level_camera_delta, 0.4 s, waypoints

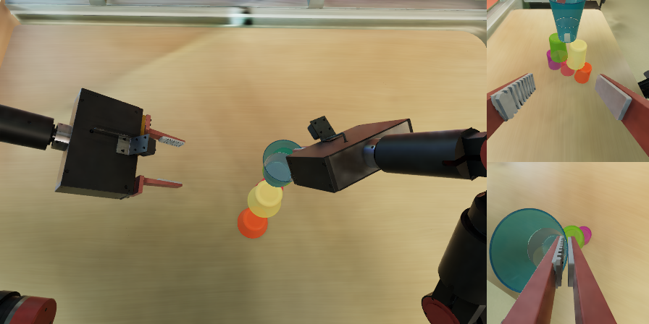R 120 430 172, -31 88 35, 88 14 45, 4. L -102 437 154, 77 64 2, 2 1 -100, 70. Camera 682, 4 94 34, 100 -4 0

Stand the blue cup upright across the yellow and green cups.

R500510500500500500520 L500500500500500500501
